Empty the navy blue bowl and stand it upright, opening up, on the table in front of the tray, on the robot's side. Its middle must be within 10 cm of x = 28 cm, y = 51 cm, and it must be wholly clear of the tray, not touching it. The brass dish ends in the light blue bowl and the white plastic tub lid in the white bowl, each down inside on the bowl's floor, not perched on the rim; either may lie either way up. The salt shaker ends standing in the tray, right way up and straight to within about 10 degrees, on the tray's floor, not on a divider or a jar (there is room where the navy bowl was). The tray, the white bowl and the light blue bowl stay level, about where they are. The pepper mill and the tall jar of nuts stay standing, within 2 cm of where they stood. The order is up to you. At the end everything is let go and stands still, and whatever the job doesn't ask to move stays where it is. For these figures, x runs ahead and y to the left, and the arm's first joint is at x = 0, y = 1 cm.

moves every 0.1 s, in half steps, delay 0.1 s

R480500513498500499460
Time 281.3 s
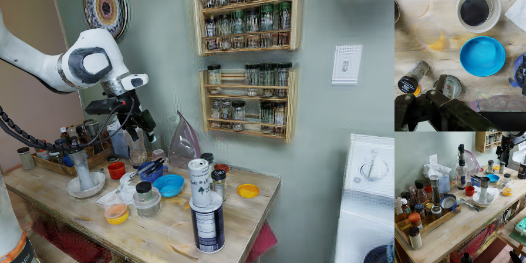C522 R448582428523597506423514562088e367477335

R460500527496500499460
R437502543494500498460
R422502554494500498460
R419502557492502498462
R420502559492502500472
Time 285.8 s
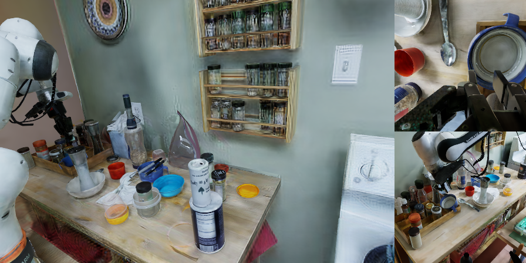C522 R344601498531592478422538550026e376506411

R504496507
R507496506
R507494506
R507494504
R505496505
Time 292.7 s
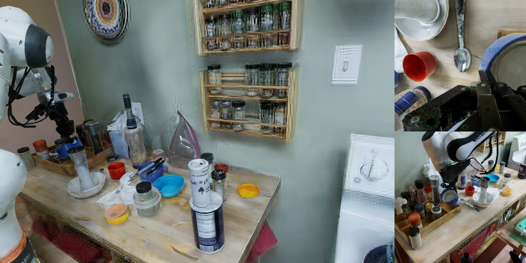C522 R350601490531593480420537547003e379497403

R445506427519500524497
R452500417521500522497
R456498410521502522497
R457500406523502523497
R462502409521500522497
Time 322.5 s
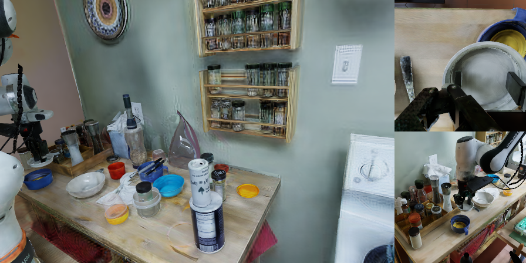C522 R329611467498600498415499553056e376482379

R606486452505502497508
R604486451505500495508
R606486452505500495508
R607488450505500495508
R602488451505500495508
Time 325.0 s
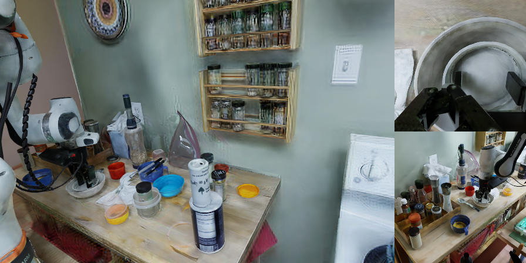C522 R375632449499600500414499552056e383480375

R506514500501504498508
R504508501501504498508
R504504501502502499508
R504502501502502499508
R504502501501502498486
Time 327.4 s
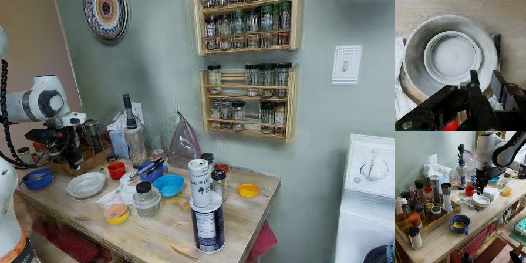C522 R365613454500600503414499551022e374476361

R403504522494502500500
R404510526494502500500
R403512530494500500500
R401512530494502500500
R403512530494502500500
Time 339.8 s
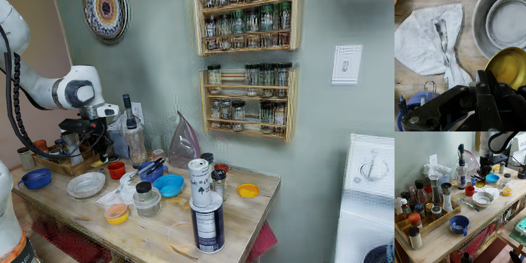C522 R401608453497600500415497553005e379475359

R593496463
R595498463
R597500464501500498495
R596504466
R598506468
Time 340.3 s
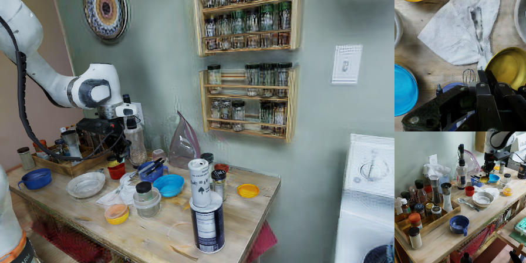C522 R419607448496600502416496554005e382475358

R598510472
R597512476
R599514479
R600516481
R600518481
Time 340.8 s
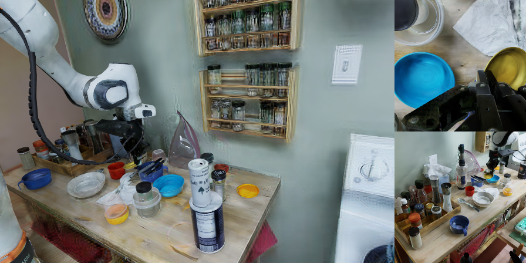C522 R436608443496600502416496554005e386476360

R602520482
R602520482499498498495
R600520481
R596534482
R591546485
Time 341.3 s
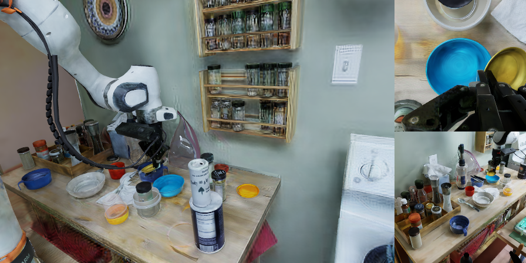C522 R453612439496600503416495554005e394478365

R582554487
R558562493
R536564497
R519558499
R510546501
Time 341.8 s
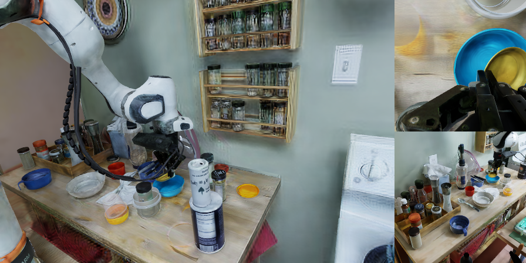C522 R463622438496600502416495554005e402482371

R508536500
R508526500
R508522500
R506518500
R506518500
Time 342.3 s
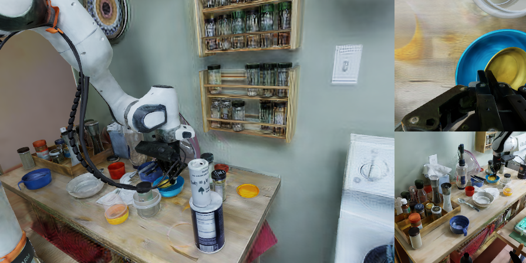C522 R463628438496600502416495554005e406484375

R506518500
R504518499
R504512499
R504506499
R504502499
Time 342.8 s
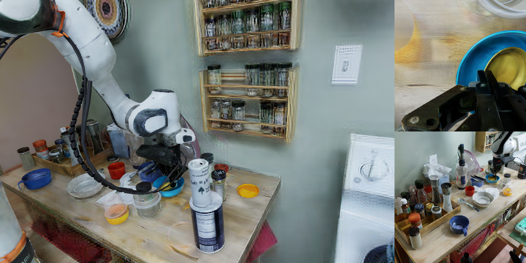C522 R463631437496600502416496554005e407485376

R504500499
hold
hold
hold
hold
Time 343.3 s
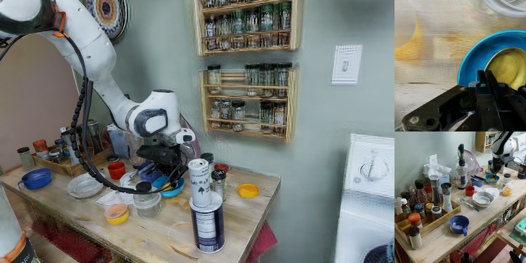C522 R464631438497600502415497552005e407485376

hold
R500500500502502501514
R500500500502502501511
R498500499502502501511
hold
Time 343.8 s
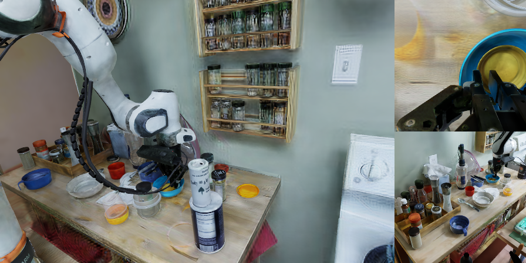C522 R464631437498600502415497553017e408485376

R496500501
R496500501
R496500499
R496500499
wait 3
R500476500
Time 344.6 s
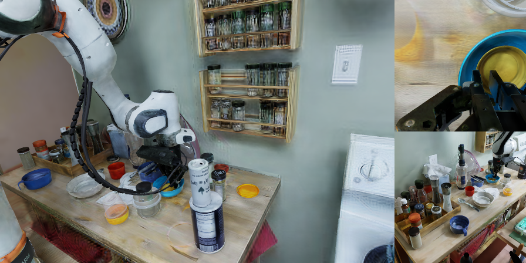C522 R464631437497600502416497554016e407485376

R501456498
R499416496500498500540
R494384490498498501540
R482358481498498501540
R472348474498498501531
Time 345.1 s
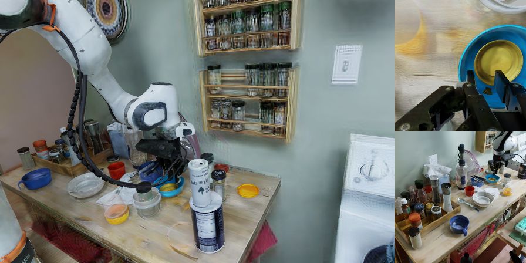C522 R464620438498600503416496554039e402482371

R463358467498498501521
R456374461498498501512
R460408464
R465436470
R473464476
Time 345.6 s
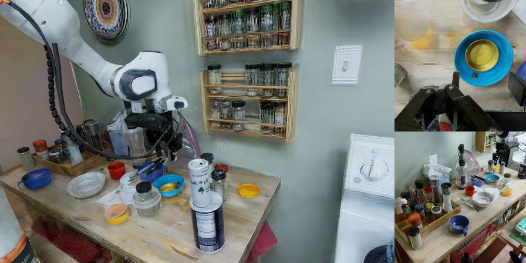C522 R460599435498600503415497553060e390476359

R482482483
R487492488
R488494491
R490492491
R490492491
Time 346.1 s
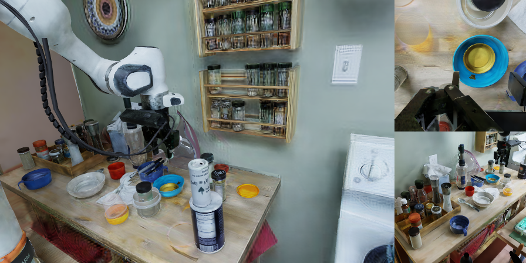C522 R459598433498600503415497553060e388476357

R491490494
R495492497
R496494499
R498496499
hold
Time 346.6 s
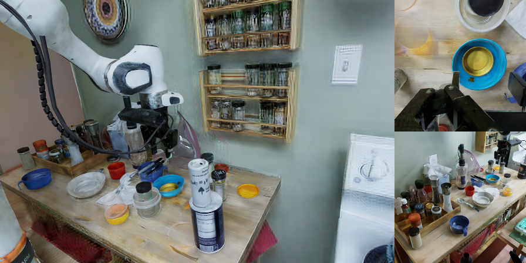C522 R458597432497600502415496553060e387475356

hold
hold
hold
hold
hold
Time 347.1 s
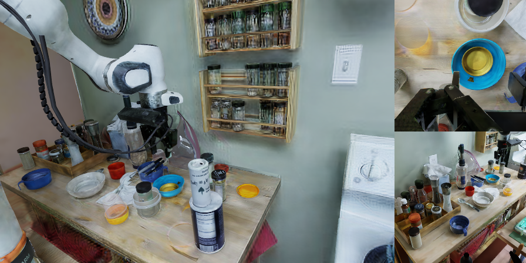C522 R457597432497600502415496553060e387475356

hold
hold
hold
hold
hold
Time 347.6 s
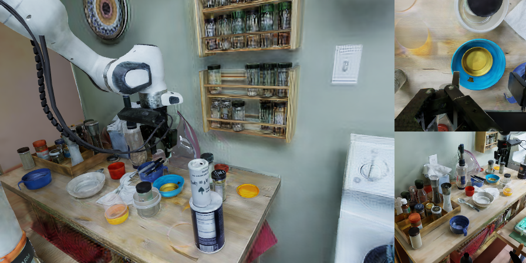C522 R457597432497600502415496553060e387475356

hold
hold
hold
hold
hold
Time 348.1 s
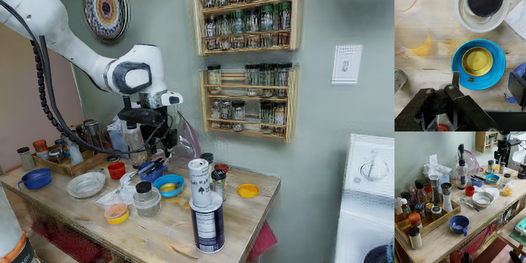C522 R457597432497600502415496553060e387475356

done
